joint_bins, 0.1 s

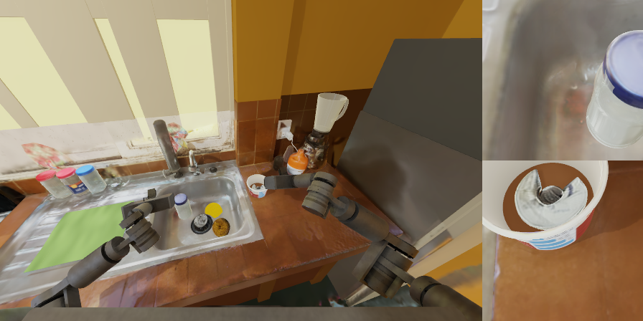R joints 147 -93 32 90 16 -87 -124, 555 -141 328, 68 23 -70, 20 -97 -13, 81. L joints -105 -81 143 -113 31 95 -64, 529 358 252, 75 24 -62, 30 -95 0, 82. Torso joints 59. Base. Camera 71 1 809, 80 0 -60, 0 -100 0

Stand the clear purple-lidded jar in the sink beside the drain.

128 128 128 128 128 128 128 255 128 128 128 128 128 128 128 255 128 128 128 128
